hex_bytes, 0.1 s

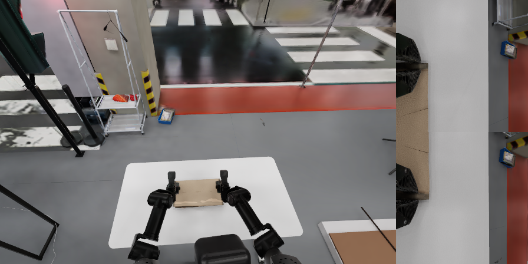R 163 1258 699, -3 71 70, 100 1 3, 9. L -166 1260 686, -3 72 69, 100 0 3, 9. Camera 1281, 0 72 69, 100 0 0

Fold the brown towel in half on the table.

80080E8057F27FF802FFF800800800800800800FFF
